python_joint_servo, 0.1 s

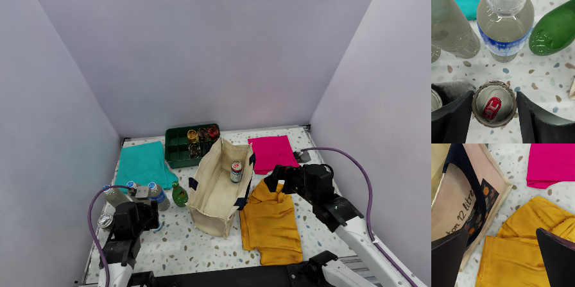R joints 16 54 47 -21 -2 20, 300 -197 231, 83 29 -48, 14 -94 -32, 85. L joints 1 42 31 -30 2 3, 241 302 138, 76 -3 -65, -5 -100 -1, 53. Camera -42 51 901, 62 -4 -78, -9 -100 -2
right.servo_j([0.278, 0.945, 0.825, -0.374, -0.042, 0.356])
right.gripper.move(0.085)
left.servo_j([0.015, 0.735, 0.549, -0.517, 0.039, 0.047])
left.gripper.move(0.053)

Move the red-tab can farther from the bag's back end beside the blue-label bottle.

left.servo_j([0.028, 0.717, 0.519, -0.426, 0.064, 0.052])
left.gripper.move(0.012)
